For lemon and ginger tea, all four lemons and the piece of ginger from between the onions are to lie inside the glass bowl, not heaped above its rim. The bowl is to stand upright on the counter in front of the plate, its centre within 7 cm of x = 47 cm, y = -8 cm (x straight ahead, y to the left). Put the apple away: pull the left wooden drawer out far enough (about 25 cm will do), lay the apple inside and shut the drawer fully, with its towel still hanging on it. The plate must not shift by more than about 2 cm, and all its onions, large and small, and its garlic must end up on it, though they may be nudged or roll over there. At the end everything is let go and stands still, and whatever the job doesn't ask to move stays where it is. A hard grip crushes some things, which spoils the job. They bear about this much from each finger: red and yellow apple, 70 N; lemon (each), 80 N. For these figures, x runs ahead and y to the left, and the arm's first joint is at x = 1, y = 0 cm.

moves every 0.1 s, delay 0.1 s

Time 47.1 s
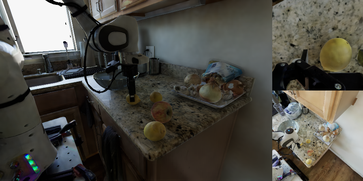C521 R491570396500600500488500599088e417428343

R504504506
R504503506
R503503506
R503504505
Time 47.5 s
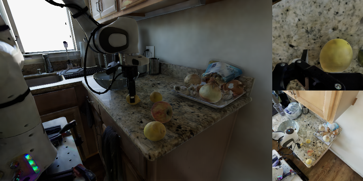C521 R491570396500600501488499599088e418428344

R503504504
R504503502
R503502500
R503501499
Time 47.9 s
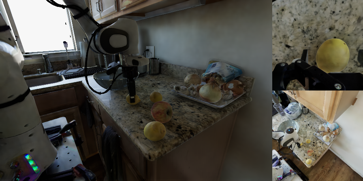C521 R491571398500600501489499599088e420429345

R502500498
R501499497
R501499497
R500499498
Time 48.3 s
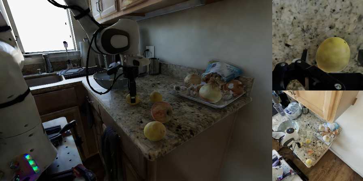C521 R492571397500600500489500599088e420429345

hold
hold
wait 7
R499499499500500500460
R499499499500500500460
